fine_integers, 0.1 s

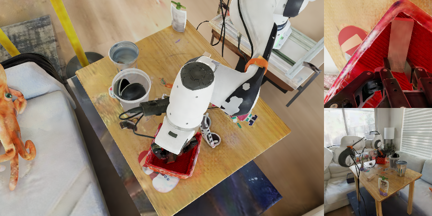R 827 191 20, 25 7 -97, -88 42 -20, 27. Camera 985 340 775, -30 -35 -89, -75 66 -1
82701,19065,2034,-15623,24284,-1176,2709

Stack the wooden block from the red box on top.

82606,18991,2040,-15623,24284,-1176,2
